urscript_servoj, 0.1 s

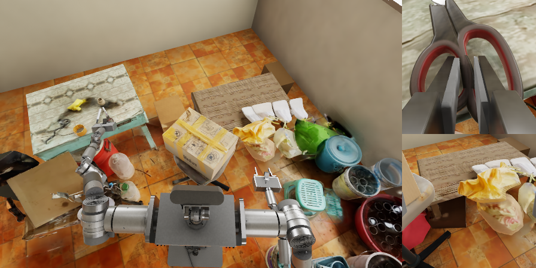R joints 60 -74 -77 -118 28 25 -6, 361 -413 151, 92 0 -40, -1 -100 -4, 80. L joints -126 -60 136 -21 50 -7 -107, 753 713 27, 76 13 -64, 16 -99 -1, 9. Camera -92 -6 1440, 48 0 -88, 3 -100 2
servoj([1.0485, -1.2914, -1.3437, -2.0667, 0.4888, 0.4356, -0.1075]) # right
rq_move(0) # right
servoj([-2.2061, -1.0512, 2.3802, -0.3666, 0.8699, -0.1195, -1.8722]) # left
rq_move(228) # left

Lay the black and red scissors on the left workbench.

servoj([-2.2082, -1.0667, 2.3525, -0.3464, 0.8669, -0.1285, -1.8418]) # left
rq_move(255) # left
